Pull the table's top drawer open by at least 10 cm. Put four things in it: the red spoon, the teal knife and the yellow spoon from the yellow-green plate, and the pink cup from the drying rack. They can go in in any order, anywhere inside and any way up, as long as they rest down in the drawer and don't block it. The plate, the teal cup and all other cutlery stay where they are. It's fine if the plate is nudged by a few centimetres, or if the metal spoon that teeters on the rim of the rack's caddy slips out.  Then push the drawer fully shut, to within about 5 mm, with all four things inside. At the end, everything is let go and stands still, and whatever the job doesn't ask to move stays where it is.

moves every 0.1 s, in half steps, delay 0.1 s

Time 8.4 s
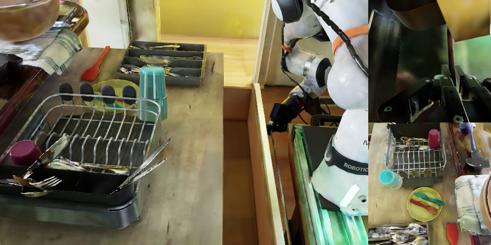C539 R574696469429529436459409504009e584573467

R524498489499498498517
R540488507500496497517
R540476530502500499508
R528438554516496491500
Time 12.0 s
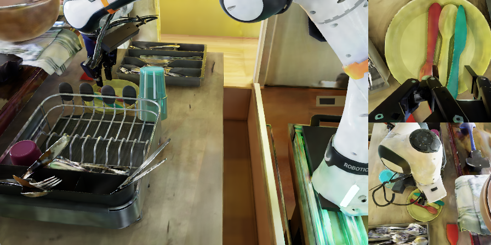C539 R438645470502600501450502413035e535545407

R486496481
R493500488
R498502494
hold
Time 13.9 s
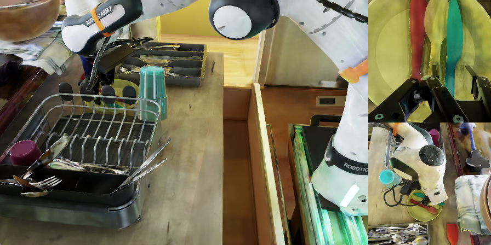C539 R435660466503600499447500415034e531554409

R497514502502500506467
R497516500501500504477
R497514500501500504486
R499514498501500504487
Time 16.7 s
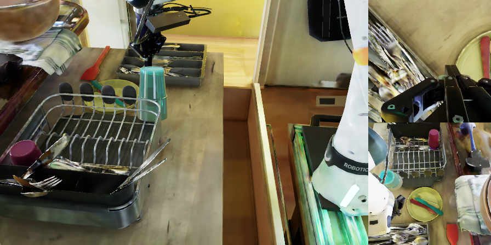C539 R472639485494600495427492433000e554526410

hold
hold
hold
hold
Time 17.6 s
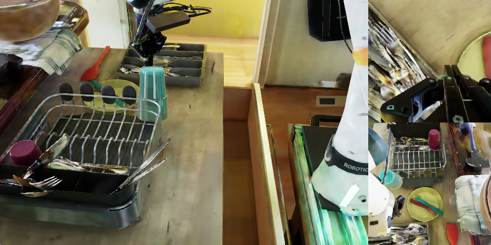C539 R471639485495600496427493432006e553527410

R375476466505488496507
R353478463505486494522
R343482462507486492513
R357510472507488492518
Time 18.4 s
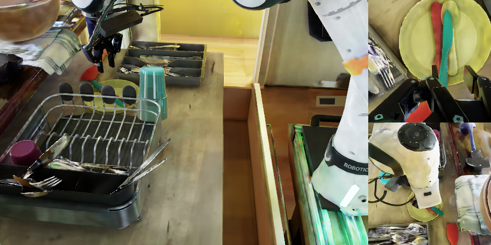C539 R439638475499600500435499424036e538542411

R482528506
R484504505
R486494501
R487494500
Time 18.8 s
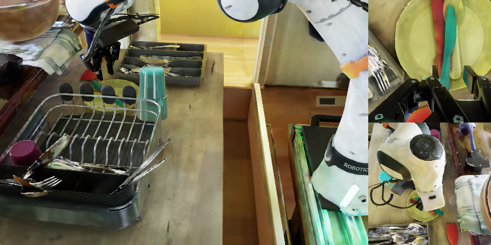C539 R438643476501600501435501424036e535547412

R490498497
R492500496
R495502496
R496502498
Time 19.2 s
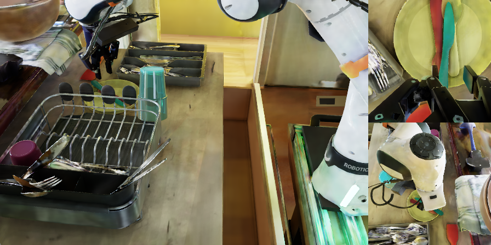C539 R437643476500600500435500424036e535547412

hold
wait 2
R492526503
R486550505498504501500
R485570506
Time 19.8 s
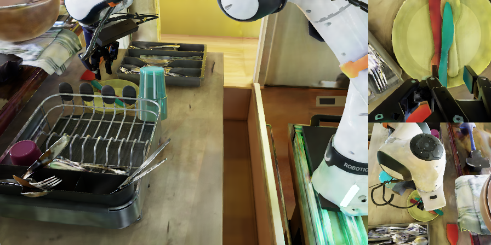C539 R437644476500600500435500424036e535548412

R484582509500506500500
R487576510
R488564507
R490548503
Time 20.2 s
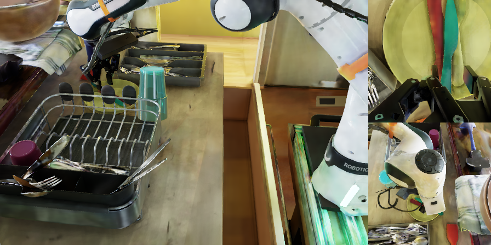C539 R436655477501600499433500425036e533553414

R490536503
R492520503
R492510503
R498506501500500503464
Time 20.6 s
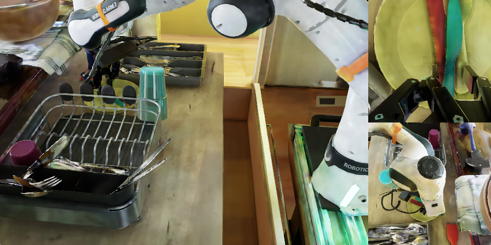C539 R435660477501600500433500426036e531556415

R503506498500500503464
R503506498500500503467
R505508494500500500476
R507510492500500500484
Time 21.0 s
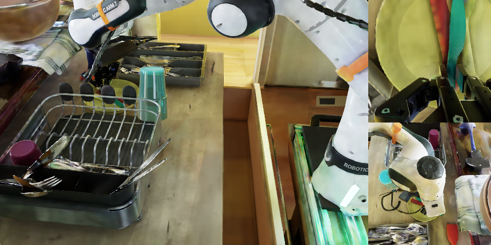C539 R435659477500600500433500426015e531556415

R507510492500500500486
R508490494500500500486
R508470494500500500486
R508444494
R508422494
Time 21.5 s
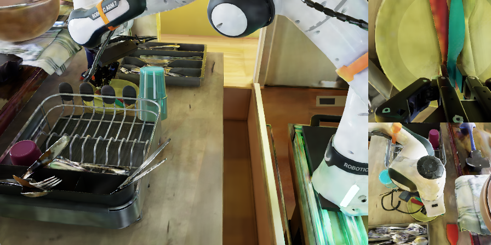C539 R435659477499600500433499426014e532556415

R512432493
R518450491
R521474492498500494490
R524488492500500493490
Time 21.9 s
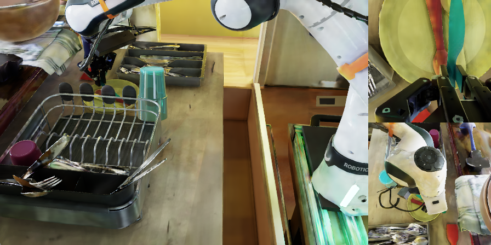C539 R433651477496600500433497426014e533553414

R525494494500500493490
R524494495500500493490
R521492494500500493490
R516490495
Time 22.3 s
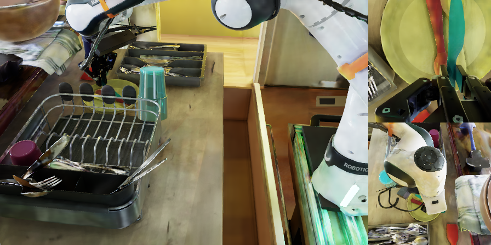C539 R434651477498600499433498426014e533552414

R510490497
R506494498
hold
hold
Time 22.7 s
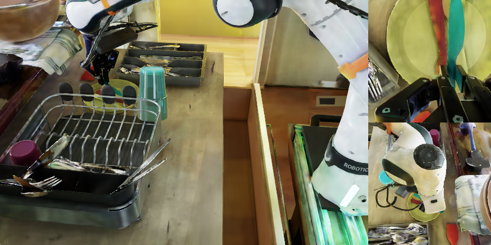C539 R436649476500600499433499426014e534551414

hold
R497502502
R497502502
R497500502
R497502502
R497500502
R497500502
R497502502
R500468503
R501434502
R544412509498506504490
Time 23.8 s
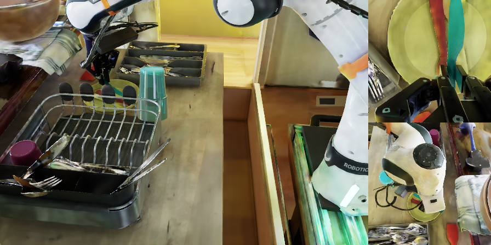C539 R436648477500600500433500426014e535549413

R587402513496512505490
R646434516493518508490
R690468514490524510490
R710496508488524514490
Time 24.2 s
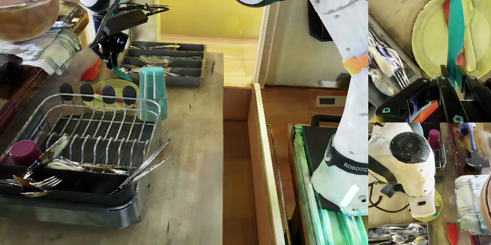C539 R447636482498600500428498431014e542539413

R720512501488524517490
R718514495487524520490
R714512493488524521490
R708508492491524522490
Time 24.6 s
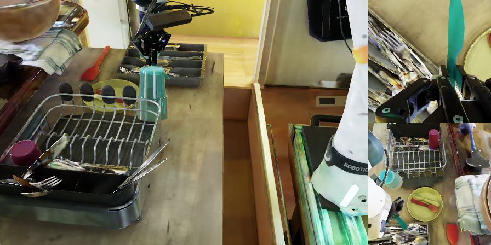C539 R478639487494600496419493442014e558524411

R702506494492524523490
R698506495492524523490
R696504499494526522490
R692506504494526522490
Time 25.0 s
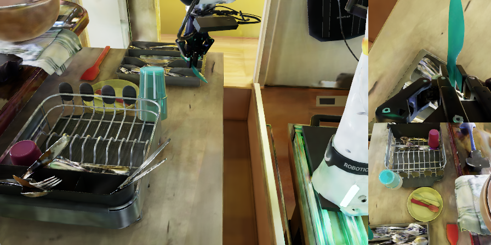C539 R511642489487599492412485455014e575515410

R688506508497526522490
R668526508498524521490
R649546509500524520490
R596584506502520519490
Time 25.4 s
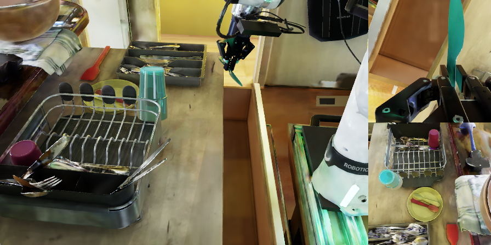C539 R540646490479597489408476469014e588511410

R555616507504516515490
R515634496507506512490
R494646489509500508490
R480642483513484508490
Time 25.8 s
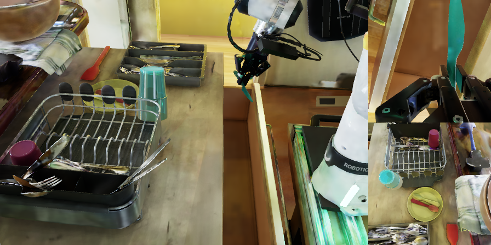C539 R549660486467594489409465477014e584514414

R471634481517472510490
R466618491524452512490
R462606499531438512490
R461600504534430512490
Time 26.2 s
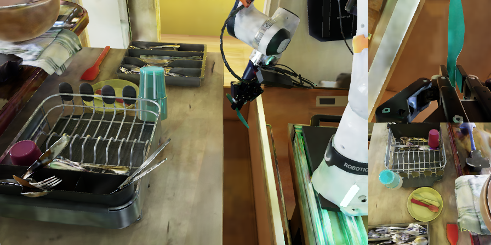C539 R544679478462592489417461461014e571522423

R461600501534428509490
R467602499524444502490
R472604496514462495490
R484606495499488478490
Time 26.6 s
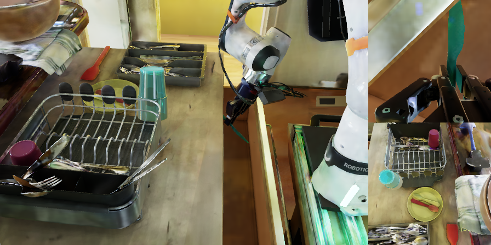C539 R539692473462591487436463432014e562530429

R490606493489510466490
R501594494485520459490
R506584495486522458490
R514568502490518463490
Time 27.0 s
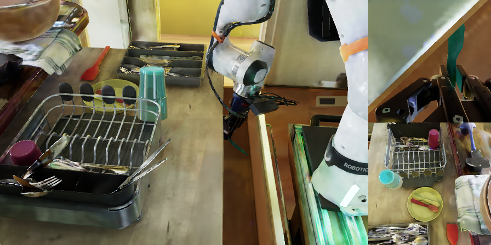C539 R539704468474594479431467436014e554539432

R520556507493516468490
R519540516497512480490
R511526522502508489490
R505516524504504495490
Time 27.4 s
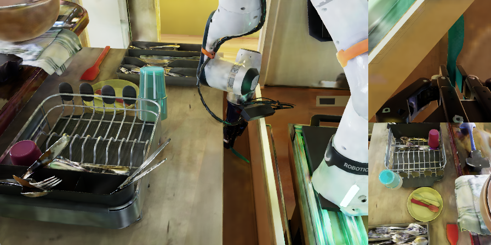C539 R541711465487596475423474442014e547545431

R501510524505502496490
R499508523
R498508521
R500508517
